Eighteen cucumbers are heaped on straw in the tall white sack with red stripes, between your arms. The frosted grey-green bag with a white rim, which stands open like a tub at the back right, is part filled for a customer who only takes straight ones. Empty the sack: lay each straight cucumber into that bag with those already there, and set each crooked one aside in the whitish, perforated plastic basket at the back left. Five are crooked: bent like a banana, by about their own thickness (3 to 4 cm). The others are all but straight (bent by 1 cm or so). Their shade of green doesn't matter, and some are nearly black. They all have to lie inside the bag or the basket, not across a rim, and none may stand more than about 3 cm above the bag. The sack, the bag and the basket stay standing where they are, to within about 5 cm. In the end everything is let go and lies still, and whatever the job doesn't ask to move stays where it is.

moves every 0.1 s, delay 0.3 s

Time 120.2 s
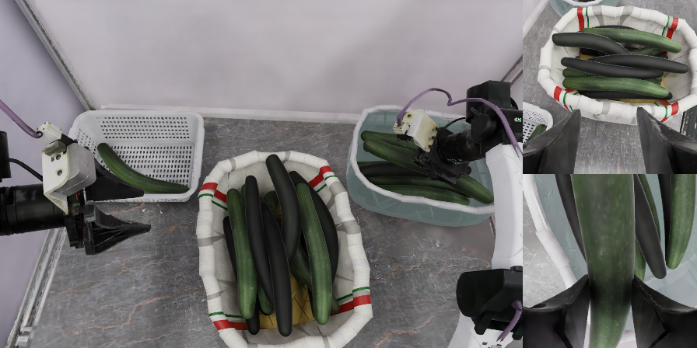C561 R598673350480592534542476588036 L461619302591531529531499405053

R509535503495483499490
R505539499492483500490
R501531497493486501490
R499538490489488503490
R497541483486489504490
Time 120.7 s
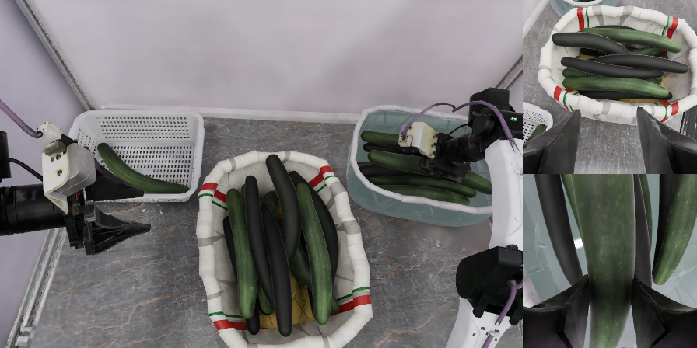C561 R604684355476593529526477594036 L461619302591531529531499405053

R497532481487491504490
R496537475484492504490
R495541470481493505490
R495540471483494505490
R496539474485496504490
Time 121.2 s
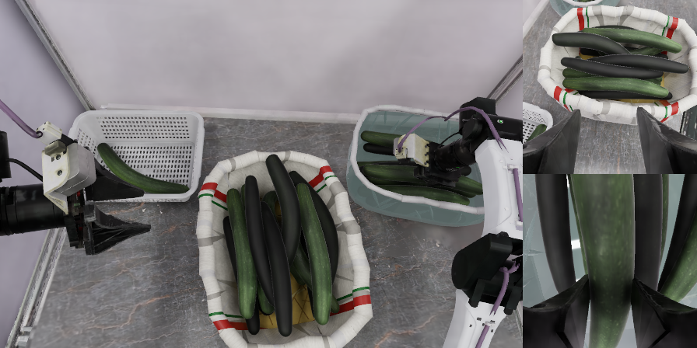C561 R604695355472594520516484597036 L461619302591531529531499405053

R497531477488497504490
R498522484492498503490
R498514487494498502514
R498512487494498502514
R498509485493498502512
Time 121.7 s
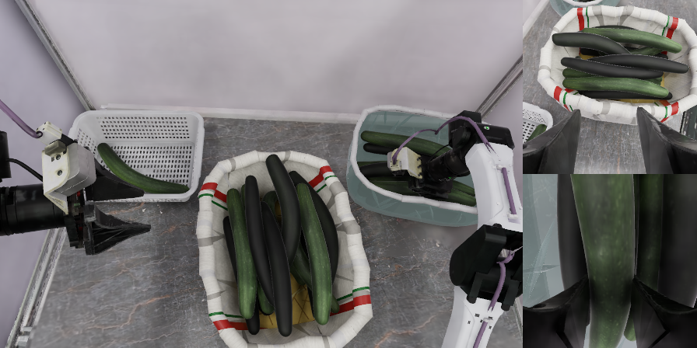C561 R603705351470595510513494599036 L461619302591531529531499405053

R498509484493498502500
R498509484493498502500
R498509484493498502500
R499508485493498502500
R499502488494499502500
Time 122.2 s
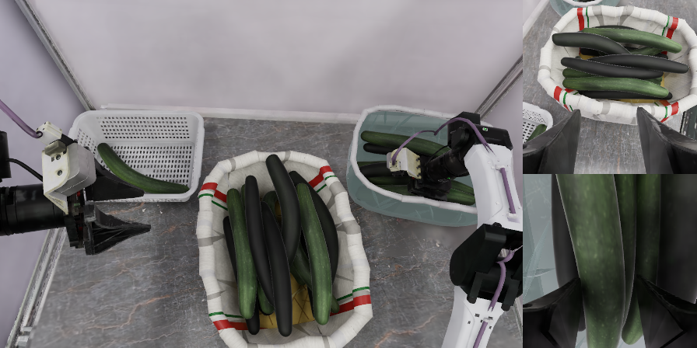C561 R603706352469595510513493599049 L461619302591531529531499405053

R499498491496499501500
R499489491496499501500
R499479490496499501500
R497467496500506501500
R495461502505513501500
